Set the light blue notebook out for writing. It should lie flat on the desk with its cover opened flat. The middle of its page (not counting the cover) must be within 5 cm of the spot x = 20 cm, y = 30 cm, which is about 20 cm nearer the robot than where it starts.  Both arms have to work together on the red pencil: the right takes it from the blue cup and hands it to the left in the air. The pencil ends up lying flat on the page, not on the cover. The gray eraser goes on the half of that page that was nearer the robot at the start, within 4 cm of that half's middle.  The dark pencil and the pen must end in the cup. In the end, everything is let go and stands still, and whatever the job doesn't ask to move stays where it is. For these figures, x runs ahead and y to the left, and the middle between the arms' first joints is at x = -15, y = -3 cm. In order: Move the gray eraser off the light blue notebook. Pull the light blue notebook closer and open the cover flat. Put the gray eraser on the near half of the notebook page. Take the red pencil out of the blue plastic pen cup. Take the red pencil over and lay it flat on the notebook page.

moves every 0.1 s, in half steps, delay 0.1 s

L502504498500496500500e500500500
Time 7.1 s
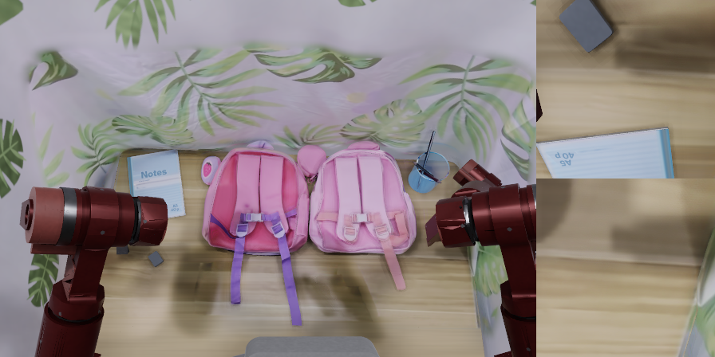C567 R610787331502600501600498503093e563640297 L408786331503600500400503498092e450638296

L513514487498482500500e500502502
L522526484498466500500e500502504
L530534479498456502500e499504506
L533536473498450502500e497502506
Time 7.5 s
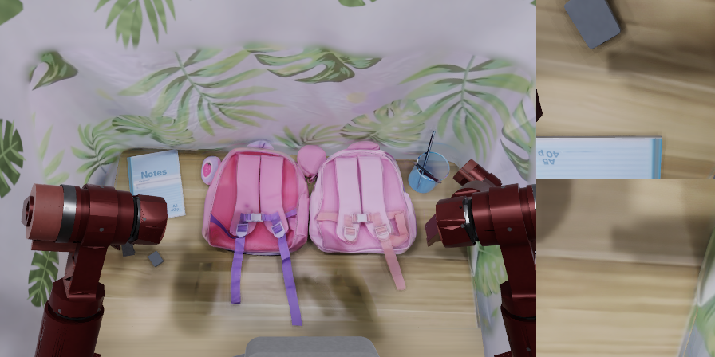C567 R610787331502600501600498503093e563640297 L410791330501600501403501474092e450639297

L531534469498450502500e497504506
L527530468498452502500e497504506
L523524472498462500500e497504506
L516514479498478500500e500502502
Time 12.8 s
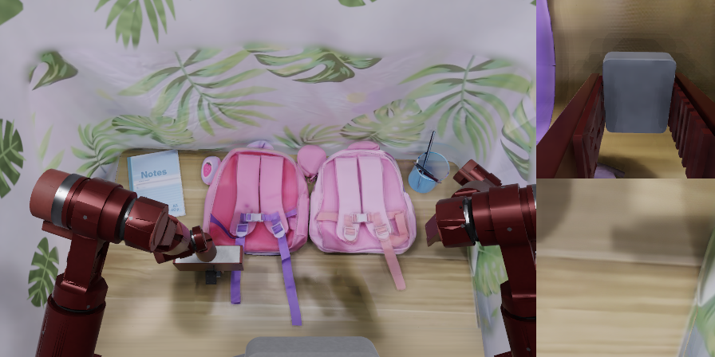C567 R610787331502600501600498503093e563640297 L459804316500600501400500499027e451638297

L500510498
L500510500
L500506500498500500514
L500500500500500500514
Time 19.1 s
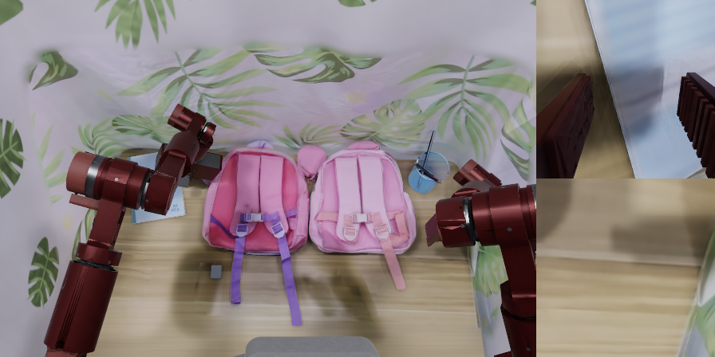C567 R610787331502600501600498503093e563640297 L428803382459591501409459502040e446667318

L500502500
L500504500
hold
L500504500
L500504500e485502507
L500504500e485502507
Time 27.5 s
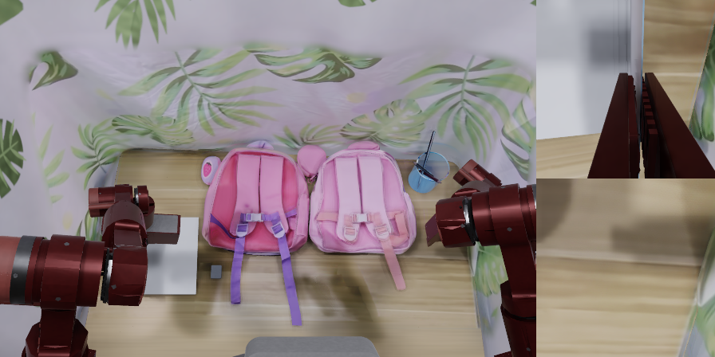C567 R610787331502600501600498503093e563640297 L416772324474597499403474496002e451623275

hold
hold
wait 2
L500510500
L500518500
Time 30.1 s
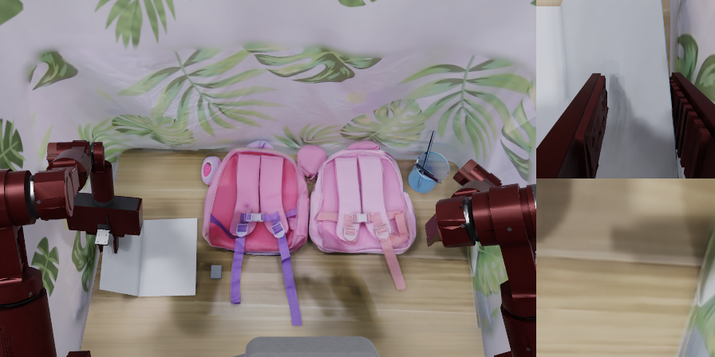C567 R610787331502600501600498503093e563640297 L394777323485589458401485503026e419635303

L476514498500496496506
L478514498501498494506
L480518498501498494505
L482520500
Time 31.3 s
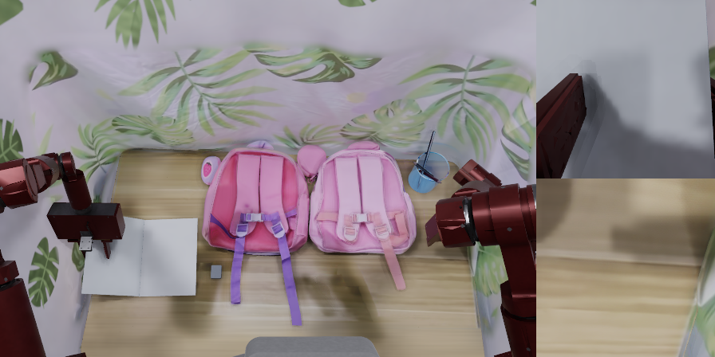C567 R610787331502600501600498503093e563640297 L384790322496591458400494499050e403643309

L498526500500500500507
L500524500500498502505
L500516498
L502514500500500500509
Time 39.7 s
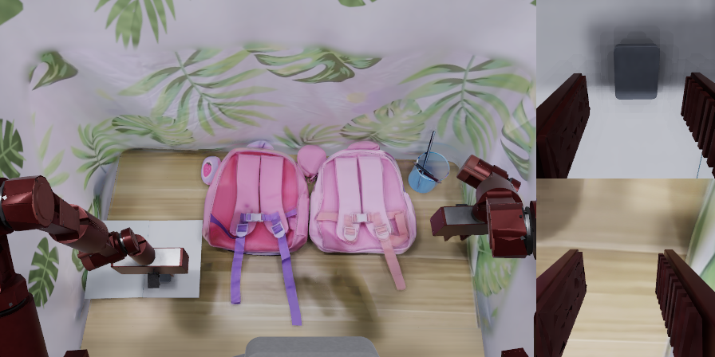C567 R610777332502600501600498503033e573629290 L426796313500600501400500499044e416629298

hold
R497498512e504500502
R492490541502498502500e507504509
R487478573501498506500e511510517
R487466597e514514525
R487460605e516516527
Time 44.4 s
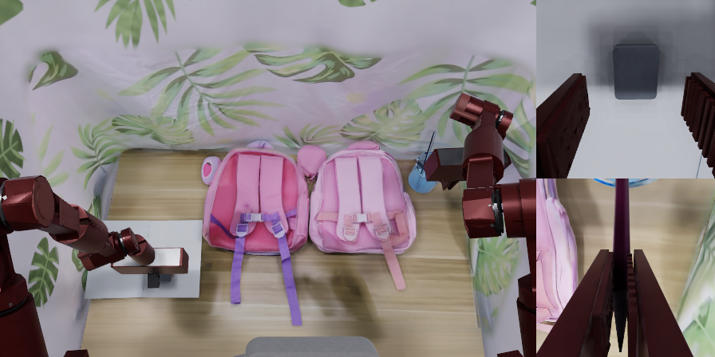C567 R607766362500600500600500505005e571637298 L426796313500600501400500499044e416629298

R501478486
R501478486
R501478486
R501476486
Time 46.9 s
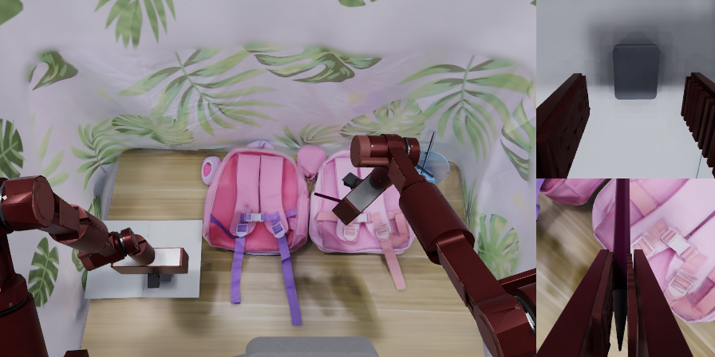C567 R533744336484598506564506577005e561618259 L426796313500600501400500499044e416629298

R367478418512452505500e491488439
R392484424510458503500e492492449
R423488441506468501500e493496463
R457494466504482500500e496498480
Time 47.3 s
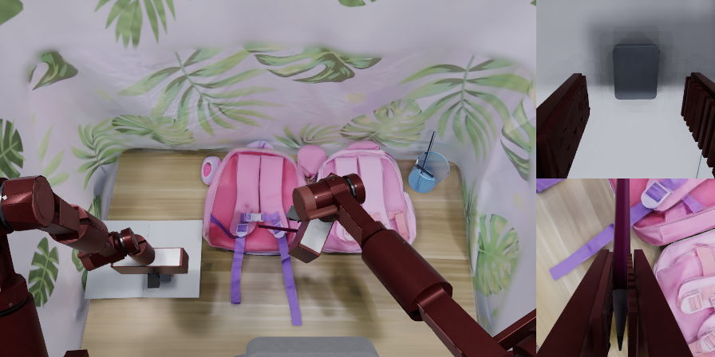C567 R510740319479598507537502593005e559616248 L426796313500600501400500499044e416629298

R485498489e499500492
R496498498
hold
hold
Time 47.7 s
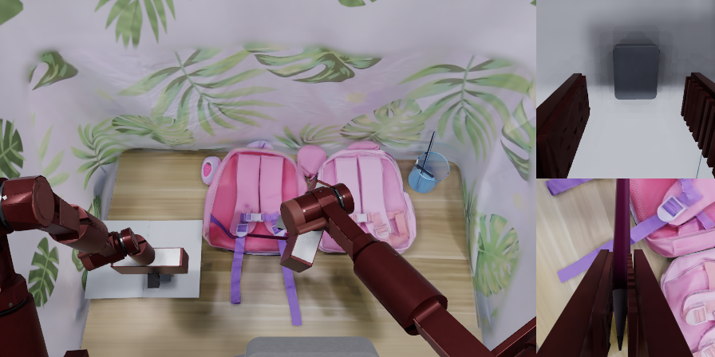C567 R508739318479598507534500594005e559616246 L426796313500600501400500499044e416629297

hold
L504500500500498498500e498500500
L514494505498490496500e498498498
L529488511497480492500e499494494
L543482516495472490500e497492492
L557474519491464485500e497490490
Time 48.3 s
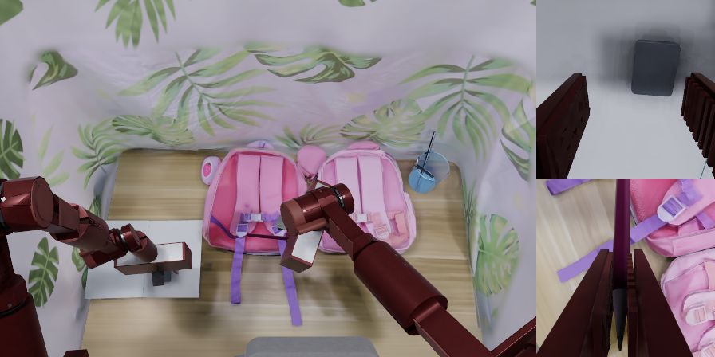C567 R508739318479598507534500594005e559616246 L431794314505600498402505483044e416628296

L568466522489460483500e497488488
L578456525486454481500e495486486
L586446526484454478500e495486484
L592436526482452476500e494486481
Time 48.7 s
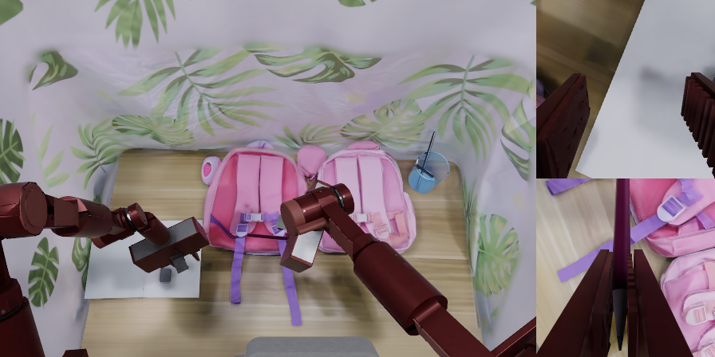C567 R508739318479598507534500594005e559616246 L446786319519598493412514455044e416626294

L594426524478454476500e494486481
L594418522474456478500e496486482
L593412520474458478500e496486482
L589408516474462478500e494486481
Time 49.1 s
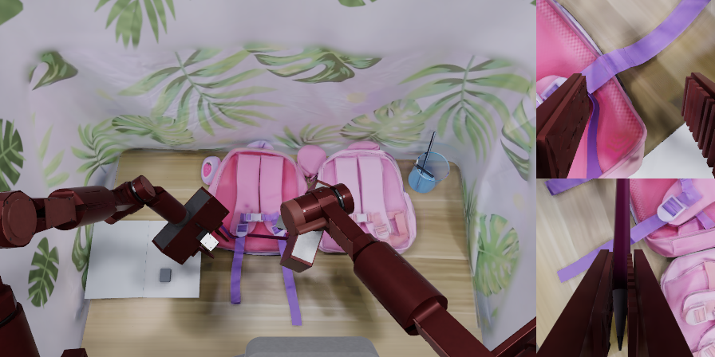C567 R508739318479598507534500594005e559616246 L469767324542589486441516421044e414623290

L581406513474468480500e493488483
L570410508474474482500e495490486
L558420505477480484500e497492488
L546432502481484488500e497492490
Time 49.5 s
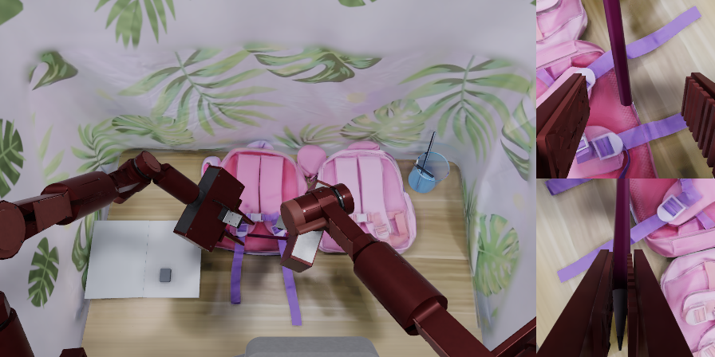C567 R508739318479598507534500594005e559616246 L483750326557580481459507409044e413620286

L532450501485488491500e499494492
L518470502492494495500e500498496
L506490501e500500498
hold
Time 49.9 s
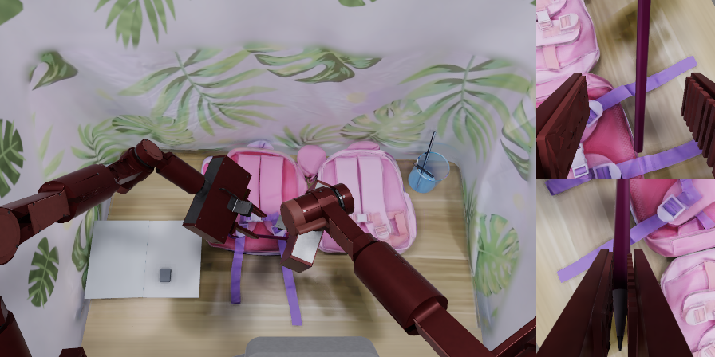C567 R508739318479598507534500594005e559616246 L489741326563575478467500406044e413619285

hold
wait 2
L517520491e507508515
L548558474e521522536
L551564470e527526540
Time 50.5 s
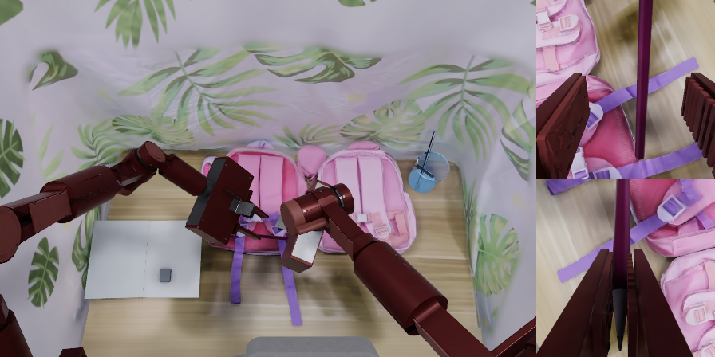C567 R508739318479598507534500594005e559616246 L494746324563575479467501406044e414620287

L524532482e514514521
L504508496
hold
hold
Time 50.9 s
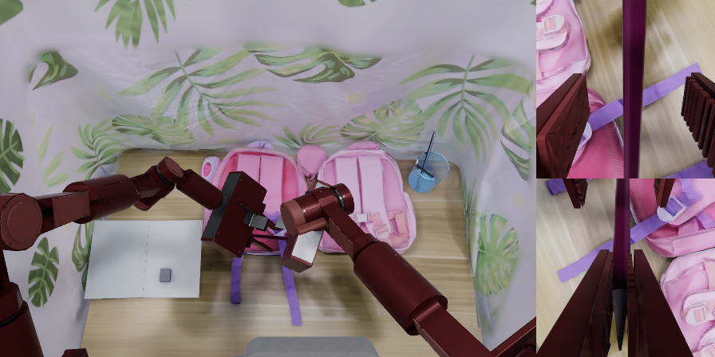C567 R508739318479598507534500594005e559616246 L497750322563575478467500406044e416623290

hold
L500500500500500500461
L500498500500500500461
L500498500500500500484
hold
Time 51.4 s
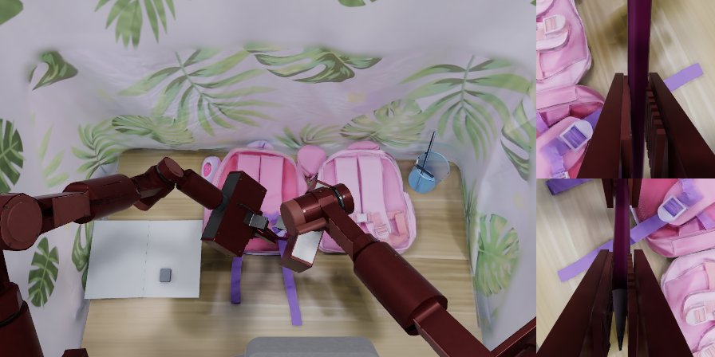C567 R508739318479598507534500594005e559616246 L497750322563575478467500406005e416623290

hold
hold
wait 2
R500500500500500500518
R500500500500500500518
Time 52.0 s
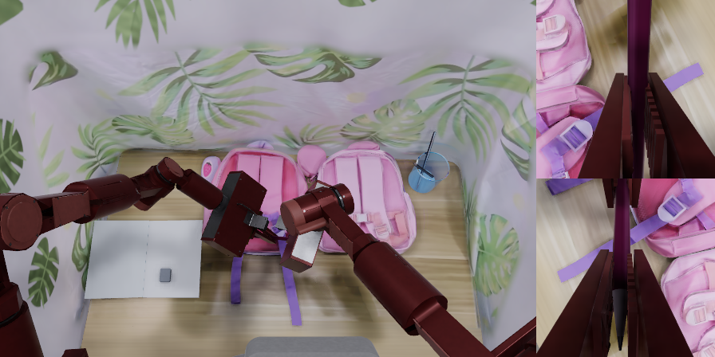C567 R508739318479598507534500594018e558616245 L497750322563575478467500406005e416623290

R506490499500500500512e486506479
R510480497500500500507e487504469
R512476497500502500509
R512476495500500500507
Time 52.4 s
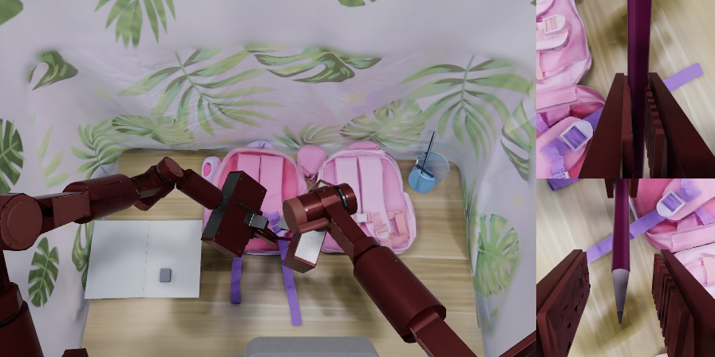C567 R510737317480598507534500594034e558616241 L497750322563575478467500406005e416623290

R514476495500500500509
R512476495500500500508
R512474497500500500509e498500476
R512476497500500500507e496502474
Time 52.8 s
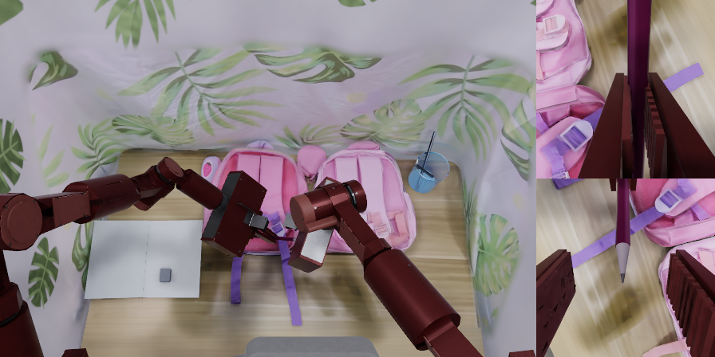C567 R512732317480598507534500594046e559615238 L497750322563575478467500406005e416623290

R508486499
R502496500
hold
hold
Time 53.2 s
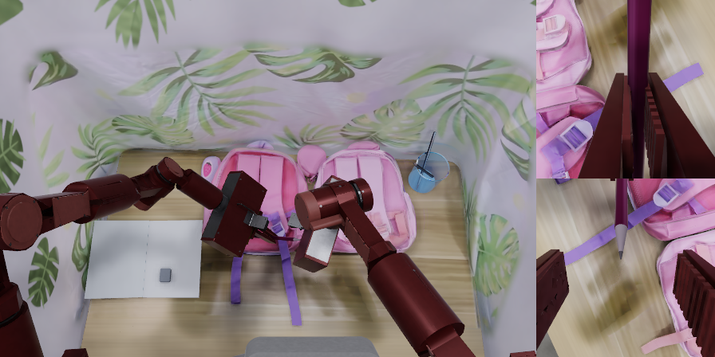C567 R514730316480598507534500594050e559615236 L497750322563575478467500406005e416623291

L490512499504504502500e500502504
L464548501513514511500e503508512
L430588502524528522500e508516521
L398614501534542529500e512522527
L375626503537556533500e515526531
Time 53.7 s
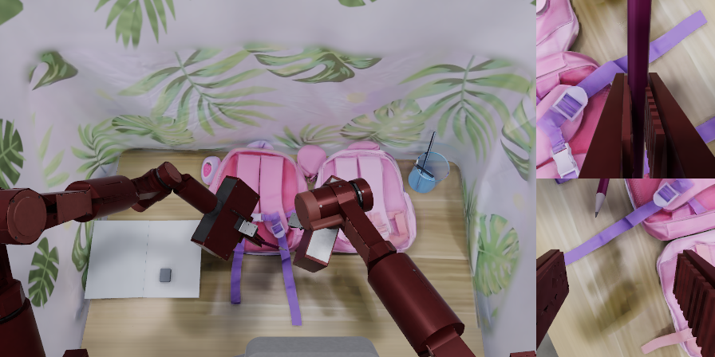C567 R514730316480598507534500594050e559615236 L483766323547586481447510416005e417626294

L363626508539566536500e517530534
L361616510537572535500e517532536
L370598513531576531500e517532534
L386578514526574526500e515532529
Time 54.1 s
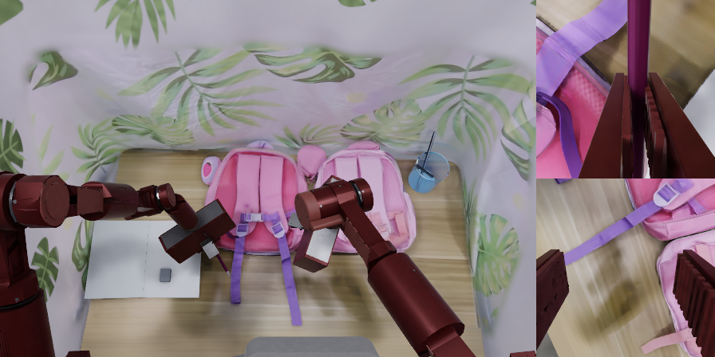C567 R514730316480598507534500594050e559615236 L454791325514599491409510460005e421632300

L410558514520564522500e514526523
L439540511515550515500e510520519
L465524505507530509500e505512510
L488510501502510502500e502506504
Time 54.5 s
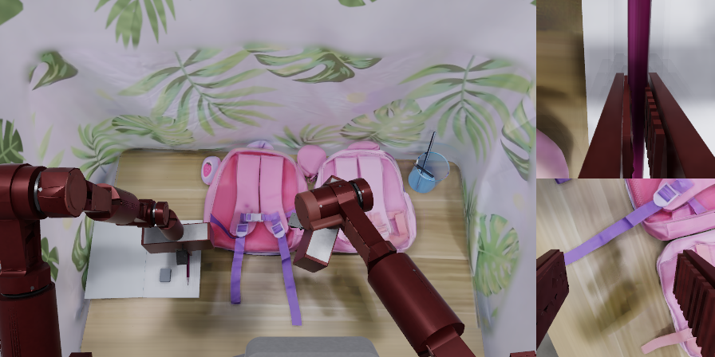C567 R514730316480598507534500594050e559615236 L439800327500600500400500497005e423636305

hold
hold
hold
hold
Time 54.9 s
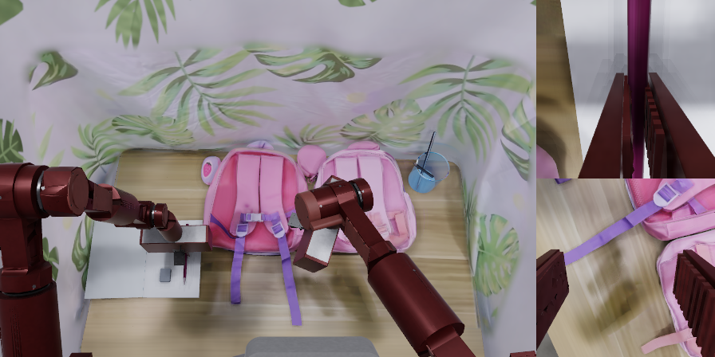C567 R514730316480598507534500594050e559615236 L439801327500600500400500498005e423637305

L500508500
L500514498
L500516498
L500510500
L500508500
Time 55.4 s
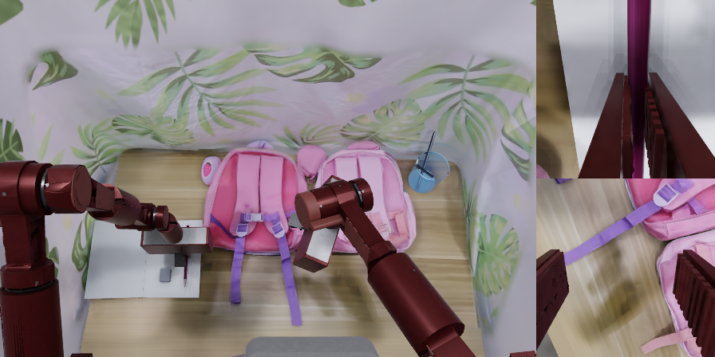C567 R514730316480598507534500594050e559615236 L439803327500600500400500498005e423639307

L500510500
L500506500500500500509
L500500500500500500508
L500488500500500500512
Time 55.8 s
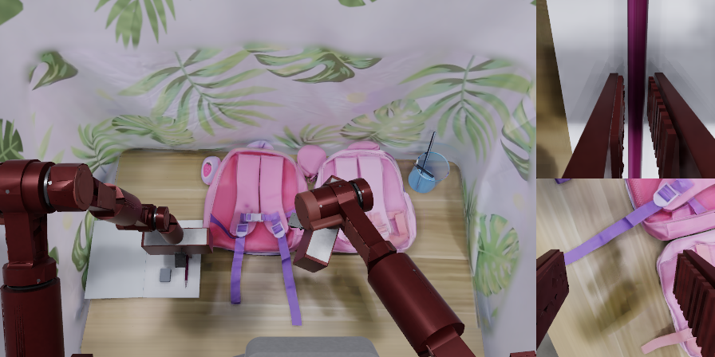C567 R514730316480598507534500594050e559615236 L439805327500600500400500498013e423639307

L500476500500500500509
L500472502500500500530
L500472502500500500528
L500486502500500500507
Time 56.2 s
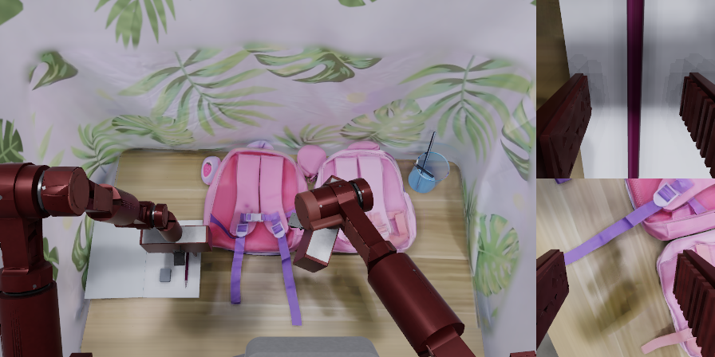C567 R514730316480598507534500594050e559615236 L439800327500600500400500498046e423637305

hold
hold
hold
L500496500e502498498
L504490500494500499500e503496494
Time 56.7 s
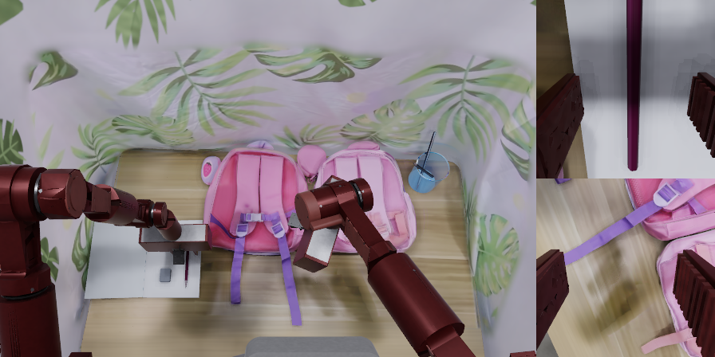C567 R514730316480598507534500594050e559615236 L439799328500600500400500498050e423635304

L508480501488500501500e501494494
L510468503484500501500e499490490
L510458503482502498500e499488488
L512448501480500498500e501486486
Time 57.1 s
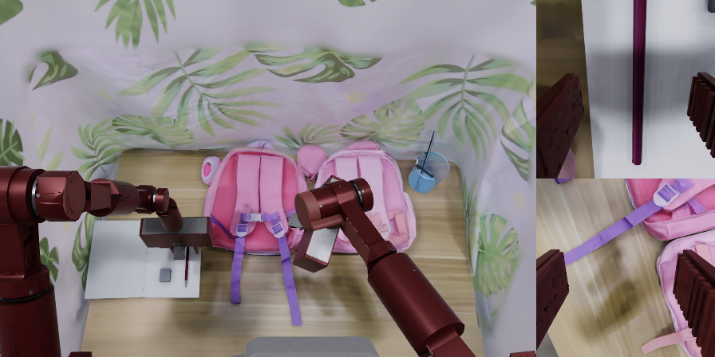C567 R514730316480598507534500594050e559615236 L440792327500599488400500498050e423633302

L512440501478500500500e501488486
L510436499478502500500e499488488
L510436497480500500500e499488488
L508442495484500501500e501490488
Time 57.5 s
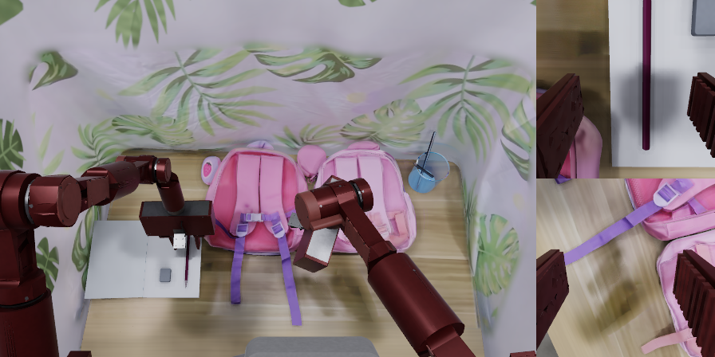C567 R514730316480598507534500594050e559615236 L443781327501596474400500498050e423631300

L504454498488500501500e501492492
L502472498492500499500e500496496
L502490500e500498498
hold
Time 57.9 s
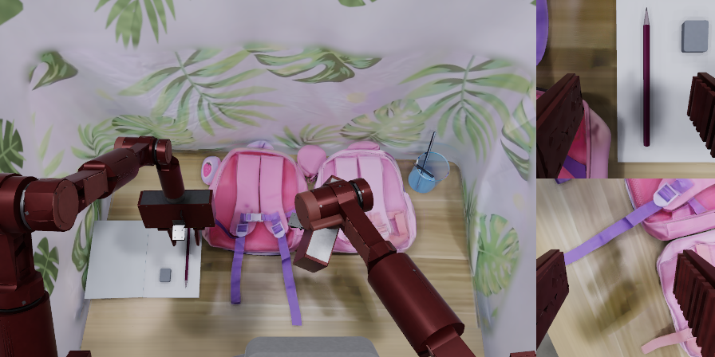C567 R514730316480598507534500594050e559615236 L444772326501594466400500498050e423630298

hold
hold
hold
hold
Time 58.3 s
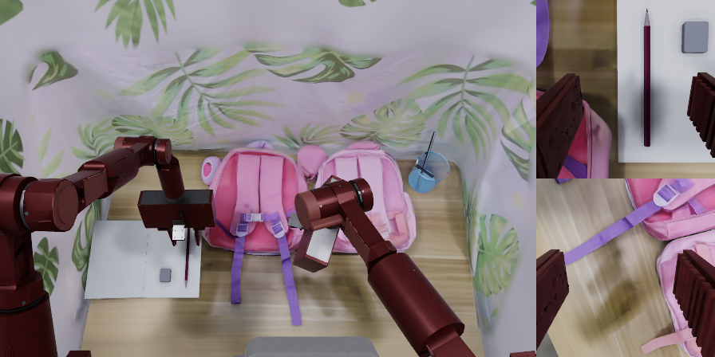C567 R514730316480598507534500594050e559615236 L444772326501594466400500498050e423630298

hold
hold
hold
hold
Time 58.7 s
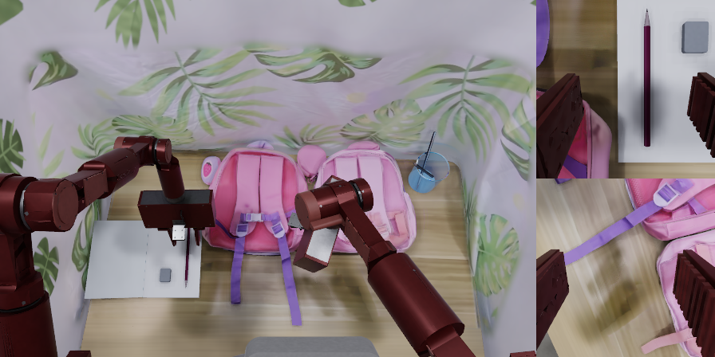C567 R514730316480598507534500594050e559615236 L444772326501594466400500498050e423630298

hold
hold
hold
hold
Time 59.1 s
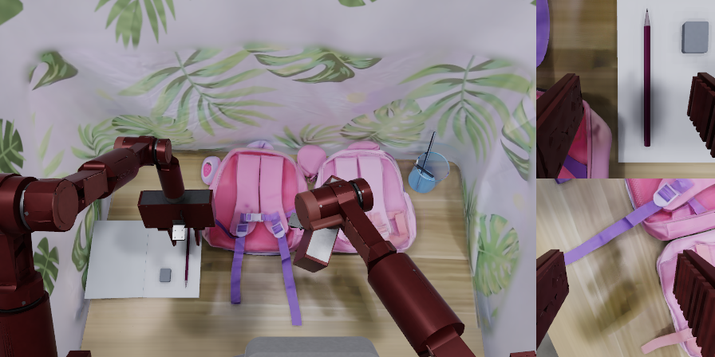C567 R514730316480598507534500594050e559615236 L444772326501594466400500498050e423630298

done
